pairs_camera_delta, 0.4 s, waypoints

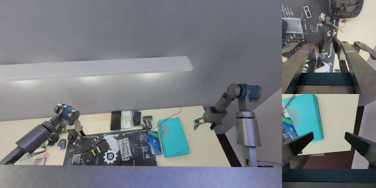R 377 215 823, 0 64 77, 100 0 0, 92. L -403 301 934, -2 64 77, -16 -76 63, 26. Base. Camera 958, 2 -64 -77

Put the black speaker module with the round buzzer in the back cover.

R: position x=+0 y=+0 z=+0 | L: position x=-2 y=-2 z=+1 grip=+2
